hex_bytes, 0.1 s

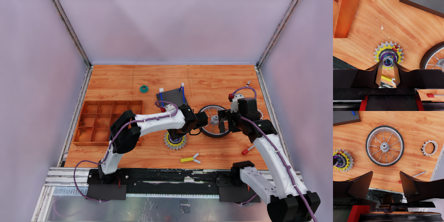R 279 786 392, -11 78 62, 99 0 17, 87. L 27 859 380, -30 87 39, 83 3 55, 35. Camera 936, -2 86 51, 100 2 0

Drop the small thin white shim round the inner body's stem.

800800800800800800000800800800800800800FFF
